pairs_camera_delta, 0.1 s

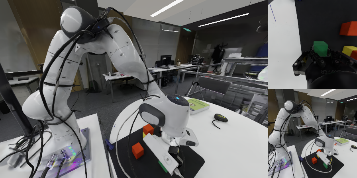R 157 350 411, 2 93 37, -52 -30 80, 50. Camera 540, -3 -93 -37

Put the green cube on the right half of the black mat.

position x=+4 y=+11 z=-1 rotation rx=+0.1 ry=+0.1 rz=-0.6 grip=-40
